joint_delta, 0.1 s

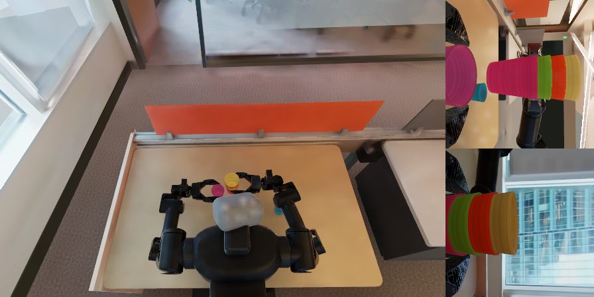R joints -8 -23 15 -104 -25 10 72, 382 11 286, 0 100 1, 100 0 1, 75. L joints -5 20 -4 -85 19 -5 -87, 385 71 197, 1 -100 0, -100 -1 -2, 75. Camera -135 28 1430, 55 2 -84, -1 -100 -2

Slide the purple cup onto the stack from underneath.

R499500499500500501499459 L482482437543487462544459
